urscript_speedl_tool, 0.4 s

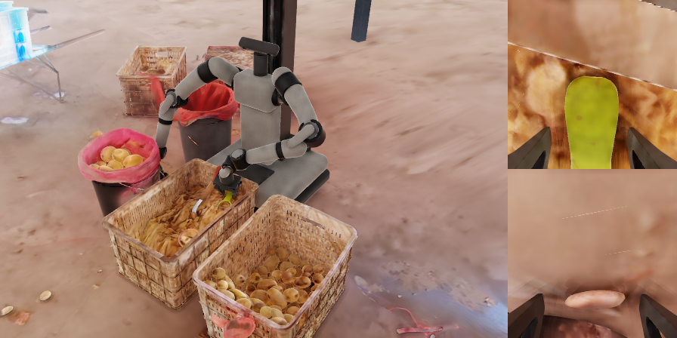R -467 1351 1727, -3 95 -31, 99 0 -11, 67. L -100 1137 1479, 8 97 21, 94 0 -35, 53. Base. Camera 1364, 0 56 83, 100 0 0

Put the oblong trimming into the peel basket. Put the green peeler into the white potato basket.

speedl(in_tool([0.009, 0.005, -0.003, -0.02, 0.03, -0.13]), a=5) # right
rq_move(62) # right
speedl(in_tool([0.000, 0.000, 0.000, 0.00, 0.00, 0.00]), a=5) # left
rq_move(101) # left
set_base([0.000, 0.000, 0.000])
